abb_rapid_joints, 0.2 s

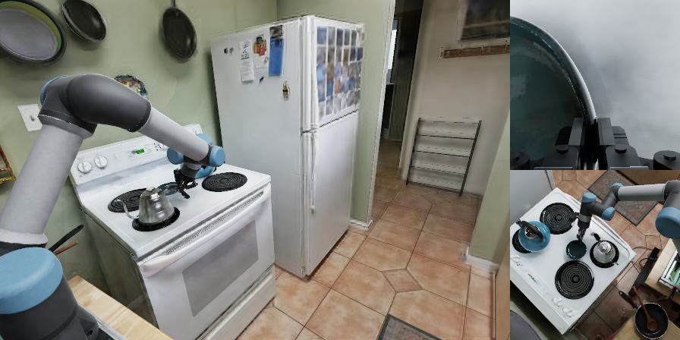R joints -177 -51 89 -121 -55 -10, 309 -639 57, 56 12 -82, -80 -16 -58, 6. Camera -584 60 550, 51 -77 -37, -85 -53 -7
MoveAbsJ [-176.9,-50.7,88.6,-121.4,-55.5,-10.4], vmax, fine, tool0;
g_MoveTo 6.3;

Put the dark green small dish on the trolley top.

MoveAbsJ [-172.5,-55.8,89.0,-116.7,-55.3,-11.2], vmax, fine, tool0;
g_MoveTo 0.0;
